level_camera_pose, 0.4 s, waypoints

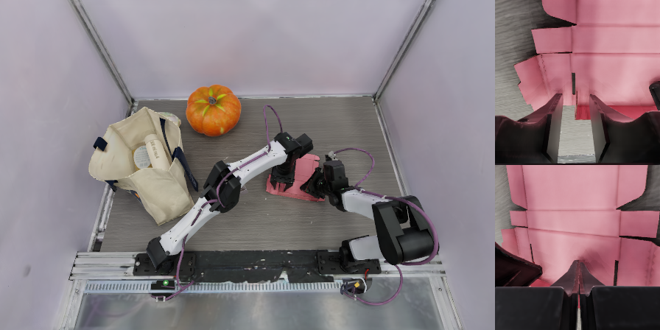R 198 943 446, -33 72 62, 83 53 -18, 0. L 108 942 449, 0 100 8, 98 1 -20, 31. Camera 962, -2 87 50, 100 2 0
R549736361467572562583553482000 L527735362500600508598501480031

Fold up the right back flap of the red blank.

R550739359470576558584549478000 L526725366503598518598500480032
